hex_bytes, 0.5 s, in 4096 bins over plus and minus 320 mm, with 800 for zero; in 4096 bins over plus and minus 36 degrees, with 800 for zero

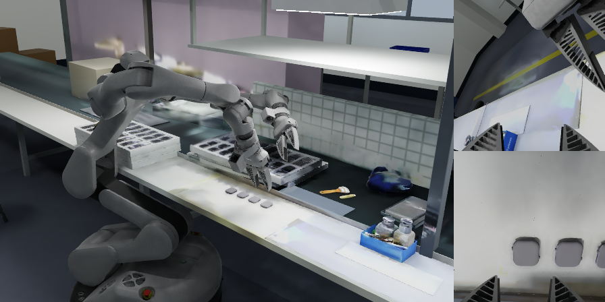R 131 715 1594, 29 90 31, -73 0 68, 46. L 235 613 1663, 8 37 -92, -56 78 26, 54. Camera 810, 0 34 94, 100 0 0

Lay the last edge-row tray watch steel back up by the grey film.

7FD7FD7DB8008008009B68008008008008008008A3
